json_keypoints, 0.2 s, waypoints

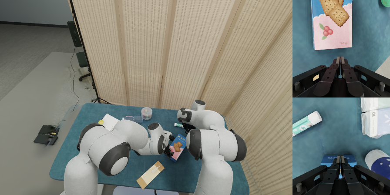R 585 -321 87, -10 5 -99, -58 -82 2, 1. L 376 -161 88, -14 -41 -90, -54 -74 41, 2. Camera -74 9 1126, 70 2 -71, 6 -100 3
{"right": {"points": [597.8, -327.4, 205.9, 591.5, -312.7, 86.4, 579.1, -330.1, 86.9]}, "left": {"points": [392.7, -112.7, 196.5, 370.0, -169.3, 92.6, 381.6, -153.4, 83.6]}}

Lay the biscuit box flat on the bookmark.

{"right": {"points": [599.4, -328.6, 201.8, 593.3, -312.0, 82.7, 581.5, -328.6, 82.7]}, "left": {"points": [392.3, -115.3, 193.0, 369.8, -172.7, 89.6, 380.3, -157.9, 81.1]}}
